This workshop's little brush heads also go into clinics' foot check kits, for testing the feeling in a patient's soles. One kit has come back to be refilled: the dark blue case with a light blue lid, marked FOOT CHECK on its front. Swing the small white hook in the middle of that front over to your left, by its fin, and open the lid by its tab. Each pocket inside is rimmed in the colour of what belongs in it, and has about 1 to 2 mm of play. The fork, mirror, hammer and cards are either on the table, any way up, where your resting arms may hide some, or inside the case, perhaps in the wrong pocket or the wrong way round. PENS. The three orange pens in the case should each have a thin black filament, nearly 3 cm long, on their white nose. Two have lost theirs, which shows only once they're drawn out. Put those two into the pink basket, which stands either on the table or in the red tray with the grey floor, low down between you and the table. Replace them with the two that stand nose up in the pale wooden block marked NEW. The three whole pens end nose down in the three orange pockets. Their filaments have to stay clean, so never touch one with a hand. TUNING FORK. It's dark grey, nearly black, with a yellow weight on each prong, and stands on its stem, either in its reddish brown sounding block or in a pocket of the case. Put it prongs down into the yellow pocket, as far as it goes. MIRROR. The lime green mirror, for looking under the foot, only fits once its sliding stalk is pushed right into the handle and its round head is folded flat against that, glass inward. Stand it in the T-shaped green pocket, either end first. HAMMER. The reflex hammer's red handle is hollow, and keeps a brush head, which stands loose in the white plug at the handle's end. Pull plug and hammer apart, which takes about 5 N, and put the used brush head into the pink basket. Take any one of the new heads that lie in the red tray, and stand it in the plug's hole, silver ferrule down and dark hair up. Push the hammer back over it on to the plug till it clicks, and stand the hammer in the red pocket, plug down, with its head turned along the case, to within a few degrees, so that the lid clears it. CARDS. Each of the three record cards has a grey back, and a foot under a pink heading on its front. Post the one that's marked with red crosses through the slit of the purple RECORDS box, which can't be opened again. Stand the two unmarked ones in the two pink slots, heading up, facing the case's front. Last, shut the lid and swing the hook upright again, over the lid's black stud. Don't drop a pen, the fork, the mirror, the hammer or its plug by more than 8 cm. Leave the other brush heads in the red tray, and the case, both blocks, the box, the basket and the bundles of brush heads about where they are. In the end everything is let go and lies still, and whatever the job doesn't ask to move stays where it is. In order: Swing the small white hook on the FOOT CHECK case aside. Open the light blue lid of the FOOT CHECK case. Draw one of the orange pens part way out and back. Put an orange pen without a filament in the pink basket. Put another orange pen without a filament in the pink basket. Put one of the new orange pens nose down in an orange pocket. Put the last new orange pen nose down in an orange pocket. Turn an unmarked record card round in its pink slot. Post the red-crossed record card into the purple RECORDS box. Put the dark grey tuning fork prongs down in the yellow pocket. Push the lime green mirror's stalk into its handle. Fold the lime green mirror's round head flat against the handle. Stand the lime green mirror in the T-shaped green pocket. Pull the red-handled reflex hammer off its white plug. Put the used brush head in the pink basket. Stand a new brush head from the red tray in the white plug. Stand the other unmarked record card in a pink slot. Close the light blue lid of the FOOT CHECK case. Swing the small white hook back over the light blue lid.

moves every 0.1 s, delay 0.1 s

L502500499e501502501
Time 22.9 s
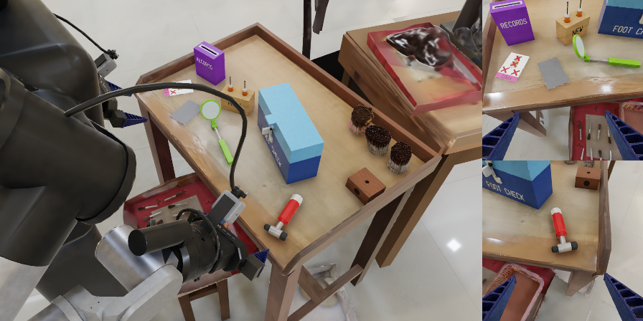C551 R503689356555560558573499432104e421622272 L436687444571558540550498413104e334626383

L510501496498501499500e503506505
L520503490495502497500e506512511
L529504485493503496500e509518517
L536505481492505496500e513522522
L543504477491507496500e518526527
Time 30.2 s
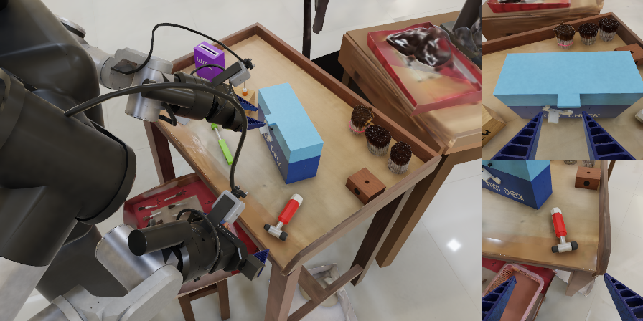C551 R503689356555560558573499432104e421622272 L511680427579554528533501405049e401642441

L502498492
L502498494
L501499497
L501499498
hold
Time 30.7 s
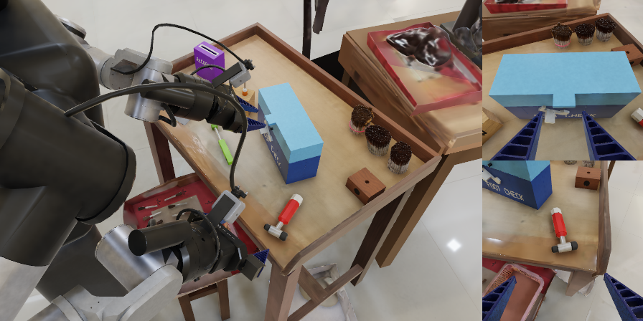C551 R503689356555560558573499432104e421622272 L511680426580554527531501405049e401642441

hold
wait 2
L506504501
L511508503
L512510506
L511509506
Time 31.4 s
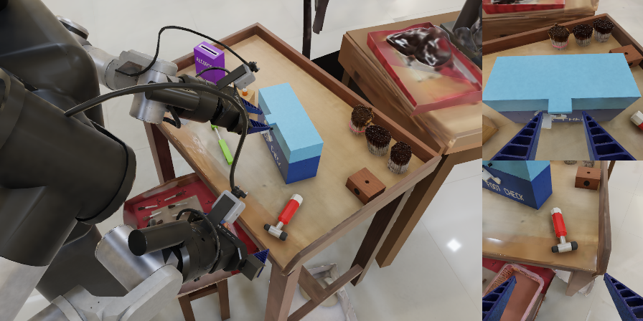C551 R503689356555560558573499432104e421622272 L515682426580554526531500405049e403642441

L506504505500499500494
L502502503500499500494
L500501502500500500488
L500500502500500500488
L499500503500500500488
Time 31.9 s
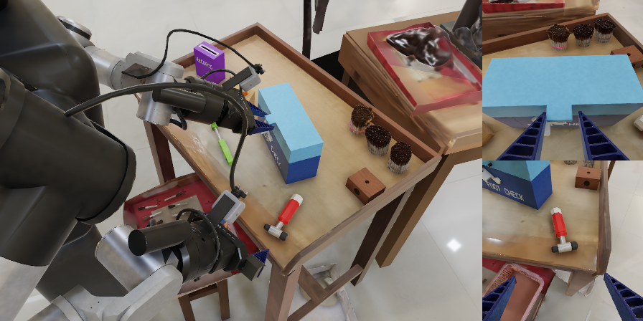C551 R503689356555560558573499432104e421622272 L516683426580554526531500405035e404641440

L500500502500500500488
L500500501500500500488
L500500500500500500488
L500500500500500500494
L500500500500500500494
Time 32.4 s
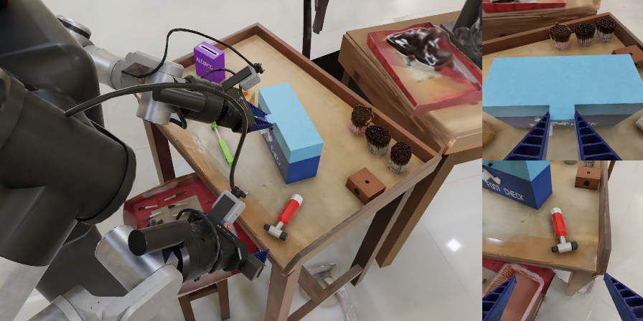C551 R503689356555560558573499432104e421622272 L516683427580554526531500405030e404641440

L500500500500500500494
L500500500500500500504
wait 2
L503494501
L507488502
L515478505
L522470507
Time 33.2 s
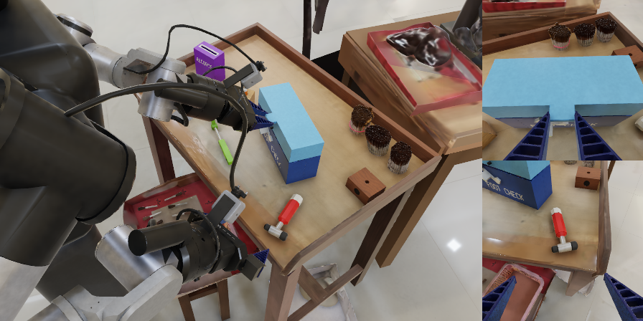C551 R503689356555560558573499432104e421622272 L518680428579555526531500405030e407639441

L528471509
L530476510
L532482510
L534486511
L535492511
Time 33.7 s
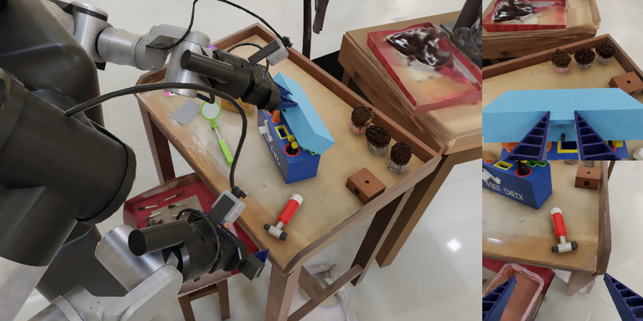C551 R503689356555560558573499432104e421622272 L533669433580554526531500405030e419633441

L535496511
L534503511
L533508511
L531514511e526482488
L529518510e526480485
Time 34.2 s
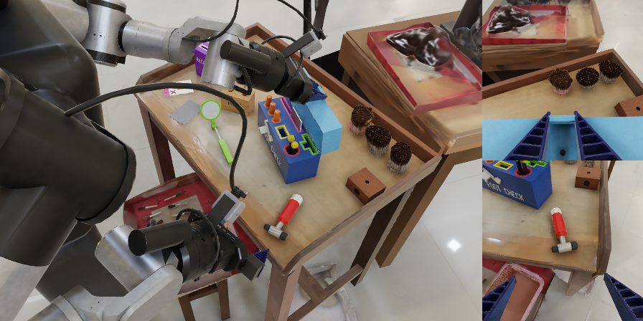C551 R503689356555560558573499432104e421622272 L551671438580554526531499405030e431626436

L522518508
L515516506
L507509504500499500516
L501504502500499500516
L500501501500500500511
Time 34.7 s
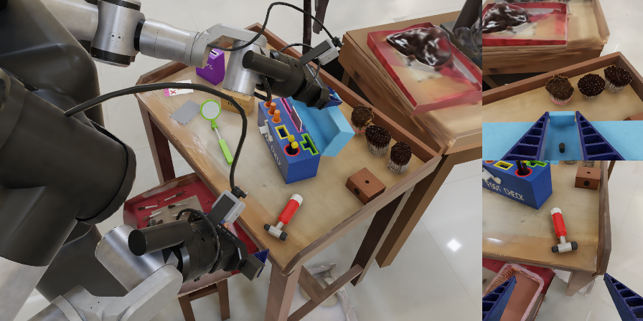C551 R503689356555560558573499432104e421622272 L558677440580553526531500405044e439621430

hold
L499501502
L499501502
L499501502
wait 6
R500500501e501501500
R500501504e504502499
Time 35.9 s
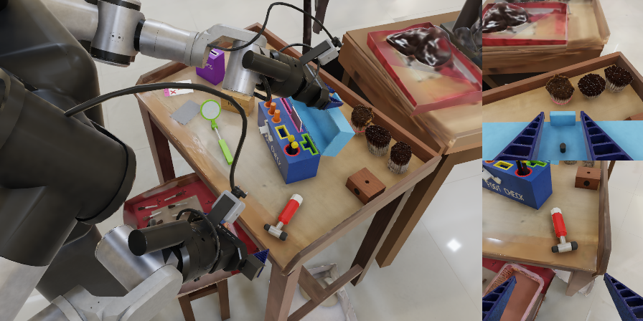C551 R503689356555560558573499432104e422622272 L557677440580554526531500405045e438621430

R501502509502499500500e508505499
R501502514503499500500e512508499
R502503517503499500500e516510498
R501503522504498500500e520512498
R502503524504498500500e523513499
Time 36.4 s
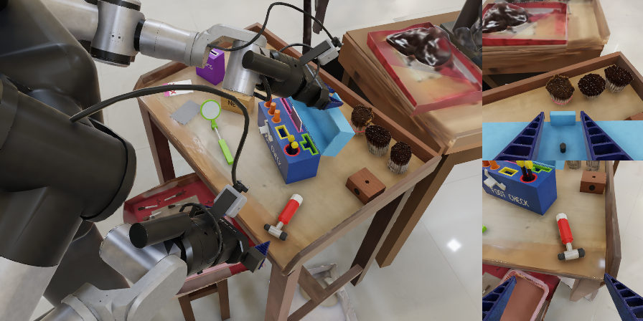C551 R504690363555557561574502432104e428626271 L557677440580554526531500405045e438621430

R502501526504497499500e526513500
R502500528505496498500e529513500
R501500530505496498500e531513501
R501499531505496497500e533513503
R501498531505495496500e535511504
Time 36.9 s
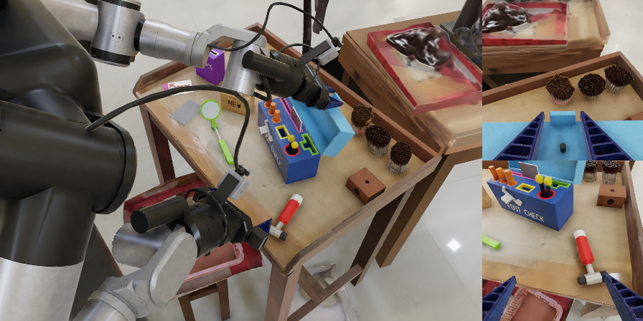C551 R505689377553550568577506436104e443632272 L557677440580554526531500405045e438621430

R501497531505494496500e536510504
R501495530506493496500e537508506
R501494529506493495500e537506506
R500495526505493495500e537504507
R500494525505493495500e536502508
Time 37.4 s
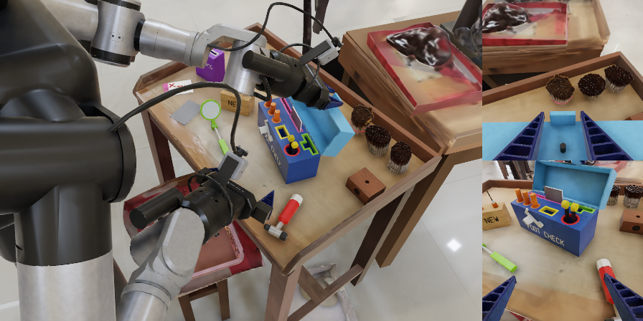C551 R506687391549538579584506445104e460636274 L557677440580554526531500405045e438621430

R500494523505492495500e534500509
R500495521504492495500e532499509
R500495518504492495500e530497509
R500495515503493496500e528496508
R499497512502493496500e525495508
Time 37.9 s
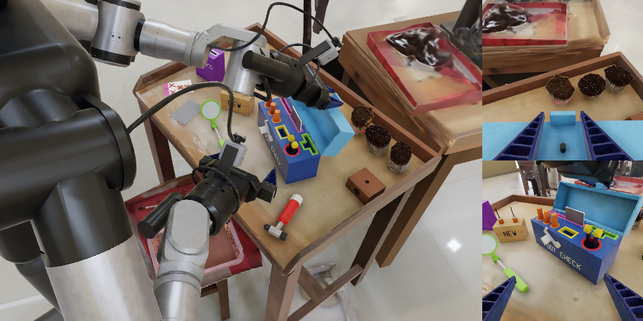C551 R506683401540528587590503457104e476635279 L557677440580554526531500405045e438621430

R500496511503494496500e521495507
R500498509502495497500e517496506
R500499507501495498500e514496505
R500499504501496498500e511496503
R501499502e506498502
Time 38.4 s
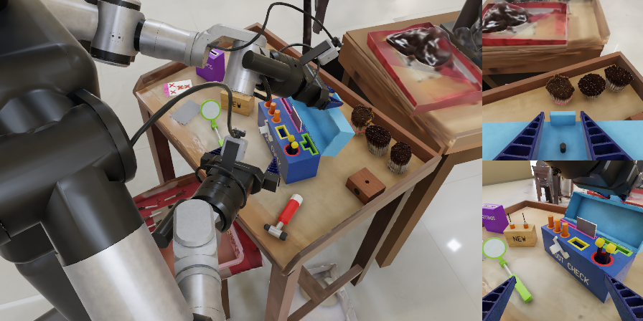C551 R506682405534523591594501465104e484633281 L557677440580554526531500405045e438622431

Re502499501
hold
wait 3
L489492497
L479484494500499501500
L464481490494491511494
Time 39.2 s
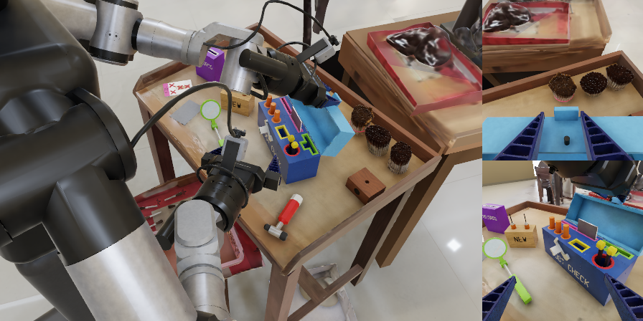C551 R506682405533523591594500466104e485633282 L553675441579555528533501406045e437622433

L453481487489484520494
L450488489489482520488e508483507
L447503491490482518488e506488504
L452517494496490510488
L460523493499498502490
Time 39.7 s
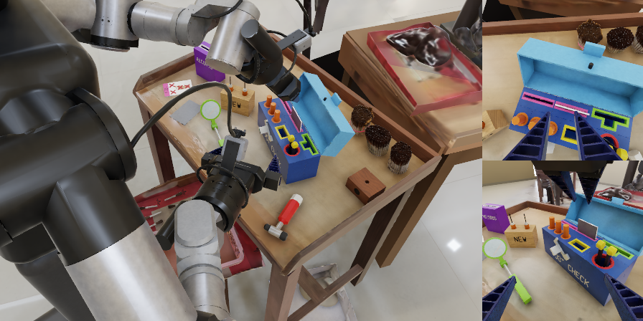C551 R506682405533523591594500466104e485633282 L527675437549580535559500419027e435620438

L470525494500501501494
L483519495
L494509497
L498503498e499498503
L502499499e501496503
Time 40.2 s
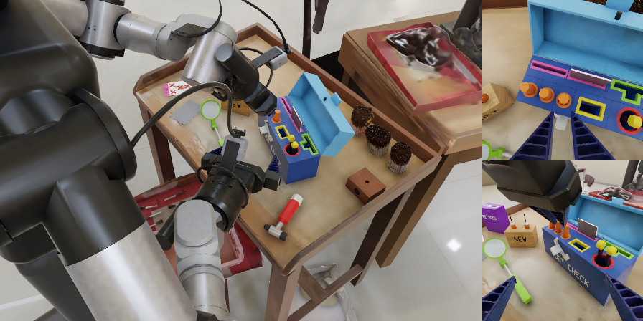C551 R506682405533523591594500466104e485633282 L517683435548581535559500419021e428626441

L502498499
hold
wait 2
L505508501503501500500
L510518503507501500500
L510520504505500500500
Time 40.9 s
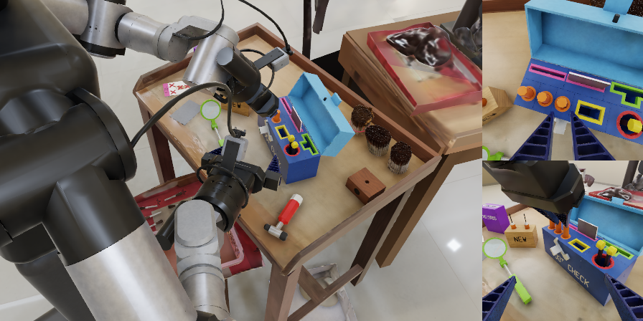C551 R506682405533523591594500466104e485633282 L520686436549578538558504418021e429625441

L508516506
L505508505500500500479
L501503501500500500479e502496501
L501500498500501500487
L501500498500501500487
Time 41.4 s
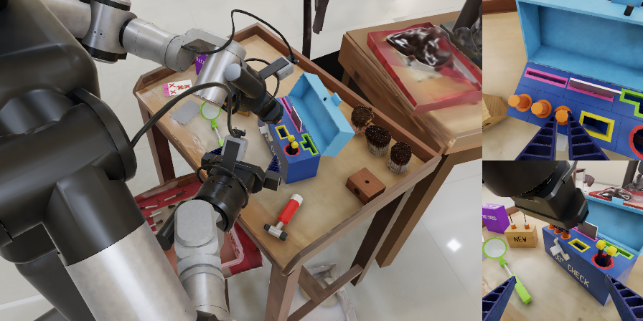C551 R506682405533523591594500466104e485633282 L522690438548578540558505419014e431625438

L501500498500501500487
L501500498
L501500498
L501500498
L501500498
L501500498
L501500498
L501500498
L501500498
L501500498
L501500498
L501500498
L501500498
L501500498
L502495499
L503490499
L503483499
L503480499
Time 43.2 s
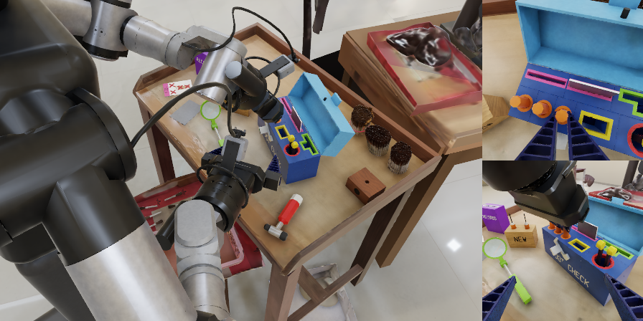C551 R506682405533523591594500466104e485633282 L522687438548578539558506419014e432623439

L503479499
L502479499
L502477500e505486508
L502476500e505484509
L500476501
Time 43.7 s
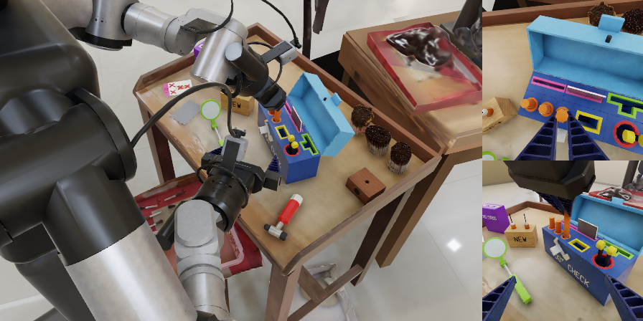C551 R506682405533523591594500466104e485633282 L523676437549578539557505418014e433619442

L497478501
L498486501
L500494500
hold
hold
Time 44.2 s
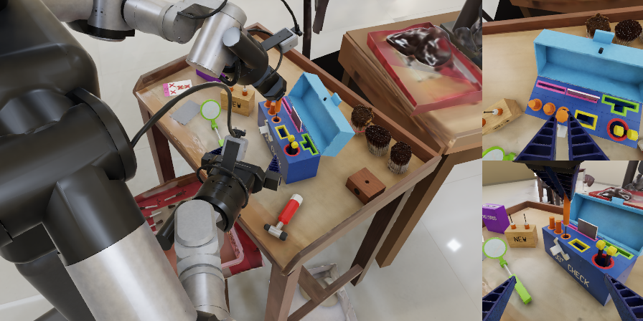C551 R506682405533523591594500466104e485633282 L522671437549578539557505418014e433617444

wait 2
L498504503497499498490
L496508504494500496490
L496517503496500497490
L498521500
L499521499
L500517500
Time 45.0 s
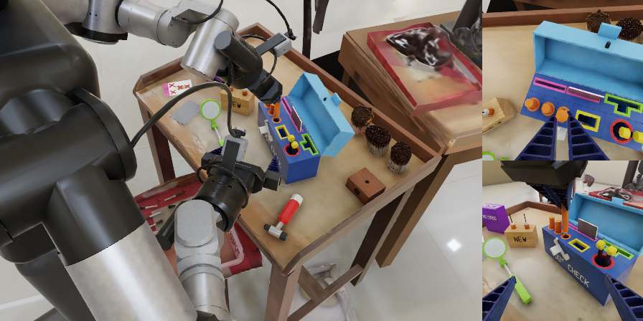C551 R506682405533523591594500466104e485633282 L521678438552578535557499418014e430620445

L501512500
L500510500
L500506500
L500504500
hold
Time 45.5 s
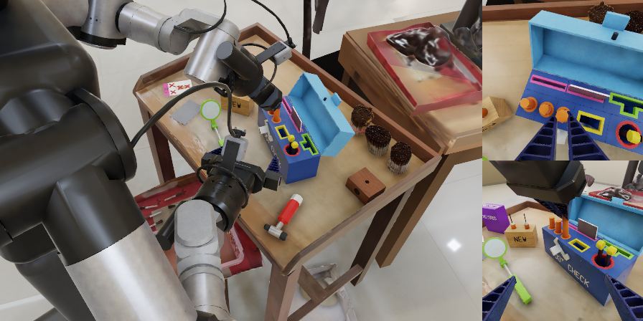C551 R506682405533523591594500466104e485633282 L522682438552578535558499418014e429621444

hold
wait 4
L499507499
L498514499
L498517500
L499516500
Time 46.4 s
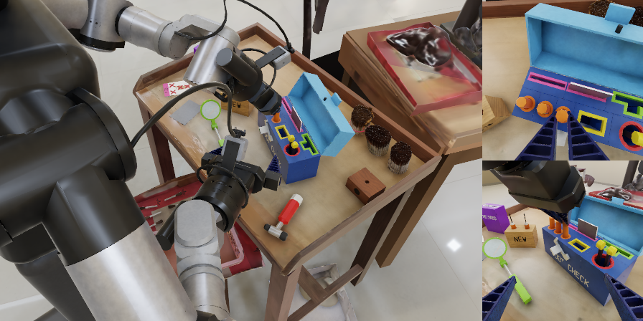C551 R506682405533523591594500466104e485633282 L521686438552578535558499418014e429623443

L500512500
L500509500
L500504500500500501514
L500501500500500501508
L500500500500500500506
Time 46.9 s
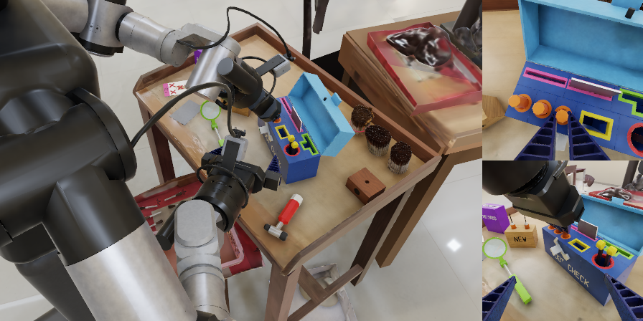C551 R506682405533523591594500466104e485633282 L521690438551578535558499418022e429624442

hold
hold
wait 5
L494488497
L488475492
L487479502501512497500
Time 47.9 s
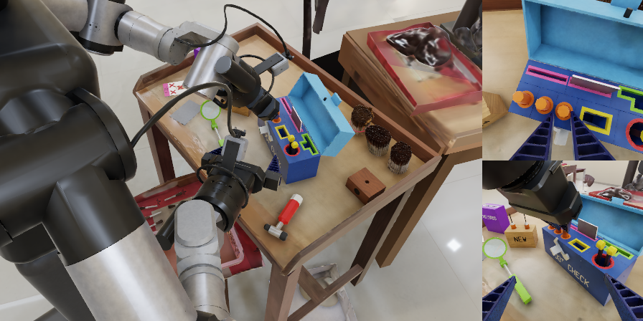C551 R506682405533523591594500466104e485633282 L519686437551578536558499418022e425623446

L488489515503523494500
L486501521504520495500
L492503512502516496500
L497502506501508498500
L498501503
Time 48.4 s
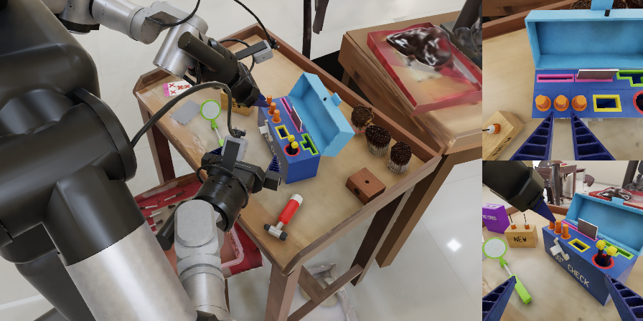C551 R506682405533523591594500466104e485633282 L514683444565573521531500405022e413621457

hold
hold
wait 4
L507508502
L515515503500500502500
L515516505
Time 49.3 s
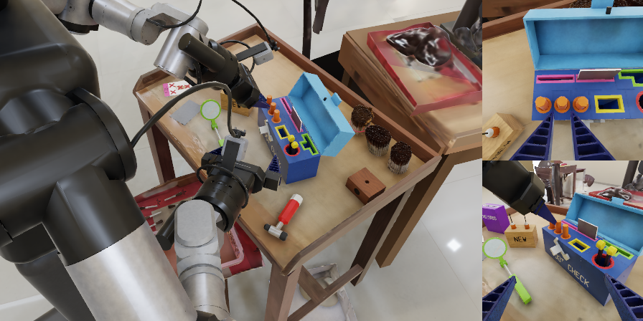C551 R506682405533523591594500466104e485633282 L517687443565573521530500405022e414621456

L514512506
L507508505501500500478
L503502502501500500479
L500500501500500500488
L500500501500500500488
